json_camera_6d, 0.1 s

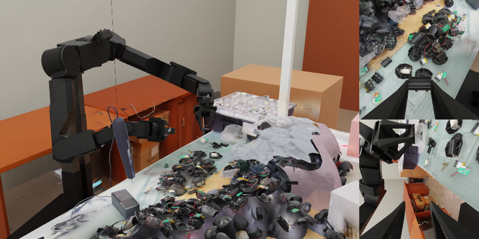R -56 45 1814, 57 3 82, -6 100 0, 41. L 114 33 1855, -2 92 -39, -100 -4 -5, 36. Camera 804, 0 -94 -34
{"right": {"position": [-0.056, 0.045, 1.814], "rotation": [0.823, 0.048, -0.566, -0.058, 0.998, 0.000], "gripper": 0.041}, "left": {"position": [0.114, 0.033, 1.855], "rotation": [0.059, -0.387, -0.920, -0.998, -0.043, -0.046], "gripper": 0.036}}

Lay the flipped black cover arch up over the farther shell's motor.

{"right": {"position": [-0.056, 0.047, 1.812], "rotation": [0.823, 0.033, -0.567, -0.049, 0.999, -0.014], "gripper": 0.042}, "left": {"position": [0.132, 0.046, 1.840], "rotation": [0.023, -0.243, -0.970, -1.000, -0.024, -0.018], "gripper": 0.030}}
